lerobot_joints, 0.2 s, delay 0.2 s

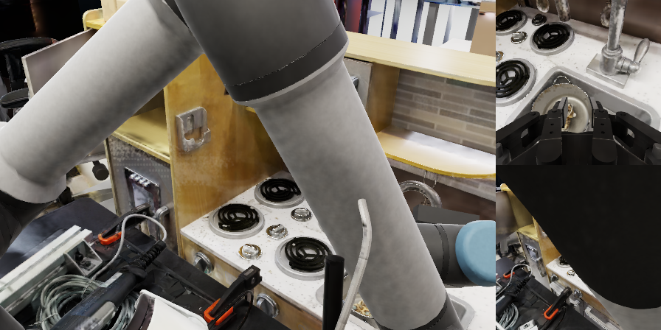R joints -229 -41 102 -150 -46 -82, 627 -259 99, 52 47 -72, 57 -82 -13, 27. Camera -23 -475 656, 63 60 -49, 69 -73 0
{"j1.pos": -229.3, "j2.pos": -40.7, "j3.pos": 102.1, "j4.pos": -150.0, "j5.pos": -45.6, "j6.pos": -81.7, "grip.pos": 31}

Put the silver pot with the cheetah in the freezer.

{"j1.pos": -227.6, "j2.pos": -30.8, "j3.pos": 95.9, "j4.pos": -153.2, "j5.pos": -44.8, "j6.pos": -83.0, "grip.pos": 31}
